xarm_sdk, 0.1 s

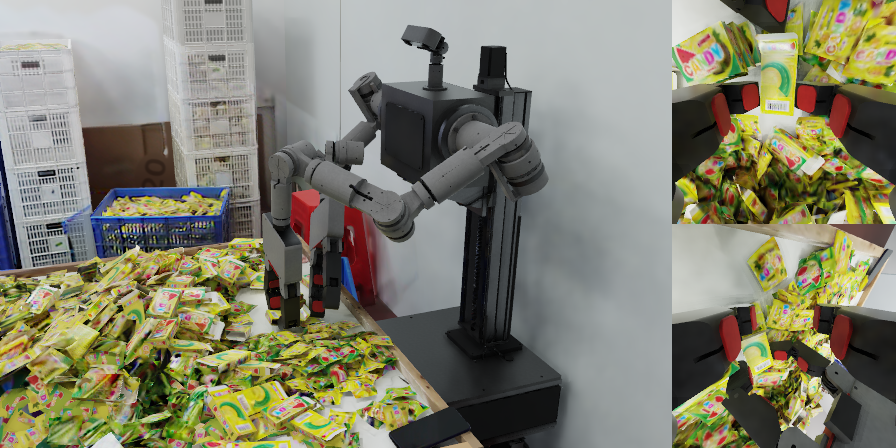R 382 157 63, 24 58 -78, -3 81 59, 106. L 485 123 27, -3 -16 -99, 0 99 -16, 26. Camera 903 1675 883, -32 -88 -34, -94 34 0
right.set_servo_cartesian([382.0, 156.7, 62.6, 142.9, 12.1, 172.8])
right.set_gripper_position(850)
left.set_servo_cartesian([484.9, 122.7, 26.6, -170.7, -1.5, 179.6])
left.set_gripper_position(207)

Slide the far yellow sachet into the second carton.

right.set_servo_cartesian([385.7, 162.7, 61.0, 142.7, 10.0, 171.1])
right.set_gripper_position(847)
left.set_servo_cartesian([484.7, 122.0, 27.0, -170.9, -1.5, 179.5])
left.set_gripper_position(131)
